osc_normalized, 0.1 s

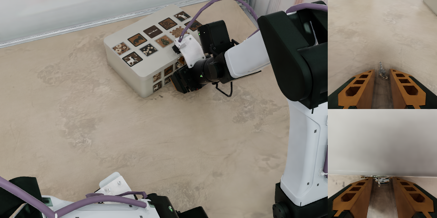R 453 -259 14, 65 24 -72, 35 -94 0, 39. L 163 3 12, 73 25 -63, 33 -94 0, 27. Camera -120 -12 697, 57 -19 -80, -33 -94 -1

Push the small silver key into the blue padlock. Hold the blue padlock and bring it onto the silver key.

[0.000, 0.000, 0.000, 0.000, 0.000, 0.000, 0.30, 0.000, 0.000, 0.000, 0.003, -0.005, -0.008, 0.56]
